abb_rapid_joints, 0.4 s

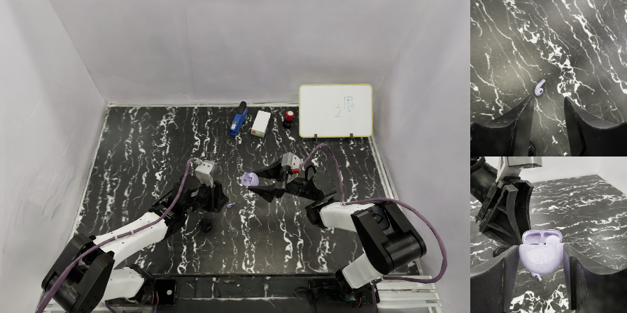R joints 23 92 29 74 -51 8, 290 -35 191, 26 96 11, 97 -26 0, 50. L joints -34 75 32 12 9 -19, 275 68 103, 61 -61 -50, -49 -79 36, 35. Camera -123 31 975, 53 -1 -84, -1 -100 0
T_ROB_R: MoveAbsJ [22.5,92.4,28.6,73.7,-51.4,8.5], vmax, fine, tool0;
T_ROB_R: g_MoveTo 49.6;
T_ROB_L: MoveAbsJ [-34.5,75.4,32.0,12.5,9.1,-19.3], vmax, fine, tool0;
T_ROB_L: g_MoveTo 35.0;

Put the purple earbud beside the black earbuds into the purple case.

T_ROB_R: MoveAbsJ [22.5,92.4,28.6,73.8,-51.4,8.3], vmax, fine, tool0;
T_ROB_R: g_MoveTo 38.3;
T_ROB_L: MoveAbsJ [-28.3,83.3,25.8,32.2,28.0,2.2], vmax, fine, tool0;
T_ROB_L: g_MoveTo 36.1;
